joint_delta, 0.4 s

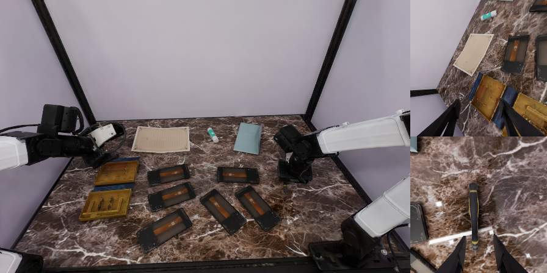R joints 26 83 39 -32 14 35, 259 -339 35, 30 -13 -95, -28 -96 4, 43. L joints -16 74 48 -17 11 50, 346 264 172, 63 -39 -67, -77 -43 -48, 62. Camera -183 1 622, 77 -7 -63, -10 -99 -1

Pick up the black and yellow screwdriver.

R497527468577479482499 L500500500500500500499
